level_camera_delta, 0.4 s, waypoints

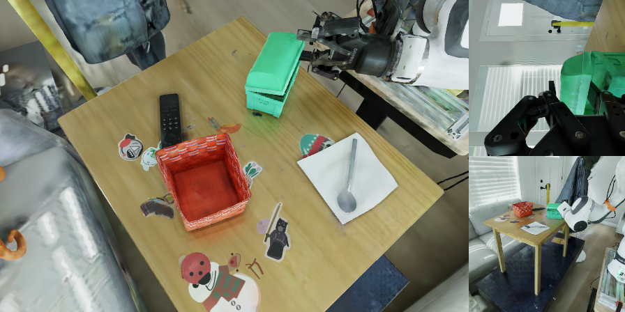R 128 445 460, -98 1 19, 1 100 0, 45. Camera 550, 0 90 44, 100 0 0

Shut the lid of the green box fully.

R541482496492500467518
